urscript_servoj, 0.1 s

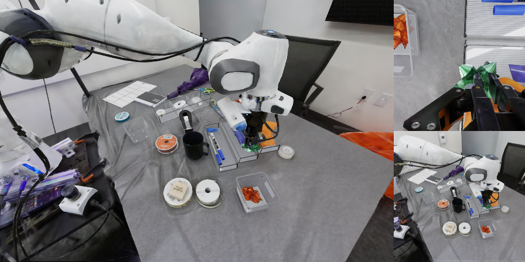R joints -32 62 -4 -53 3 117 -12, 663 -443 115, 2 -2 -100, 41 91 0, 15. Camera 307 -658 536, 40 62 -67, 81 -58 -6
servoj([-0.5549, 1.0879, -0.0640, -0.9196, 0.0600, 2.0445, -0.2121])
rq_move(213)

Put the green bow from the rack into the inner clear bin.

servoj([-0.6185, 0.9898, -0.0503, -1.0124, 0.0424, 2.0145, -0.4846])
rq_move(254)
